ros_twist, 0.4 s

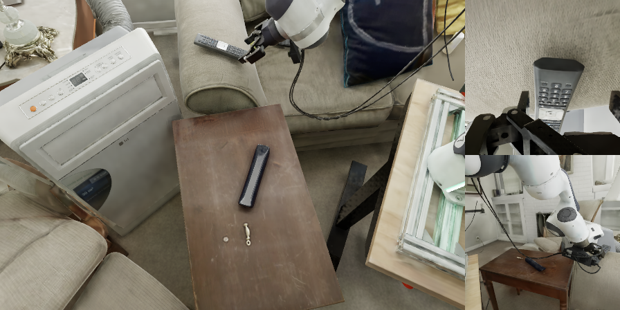R 667 -169 154, 65 14 -74, -21 98 1, 80. Camera 378 522 890, 19 -41 -89, -90 -43 0

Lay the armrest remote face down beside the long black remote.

twist: {linear: {x: 0.007, y: 0.002, z: -0.020}, angular: {x: 0.00, y: 0.02, z: 0.01}}
gripper: {position: 0.080}
